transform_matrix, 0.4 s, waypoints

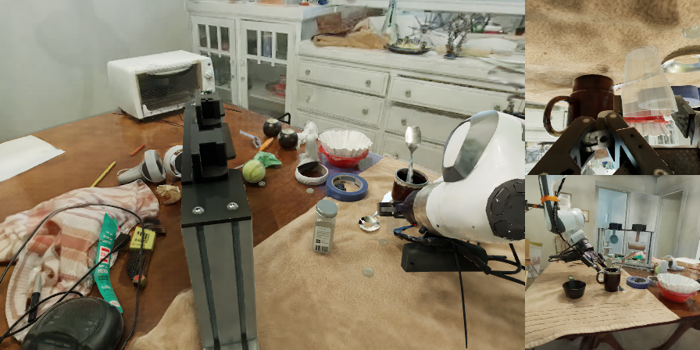R 443 -112 61, 41 -68 -60, 86 51 1, 51. Camera 391 529 499, 45 -73 -52, -86 -52 -1
matrix: -0.298 0.860 0.414 0.443 0.523 0.510 -0.683 -0.112 -0.799 0.013 -0.602 0.061; gripper: 0.051

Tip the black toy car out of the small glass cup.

matrix: -0.303 0.858 0.415 0.441 0.489 0.514 -0.704 -0.115 -0.818 -0.011 -0.576 0.060
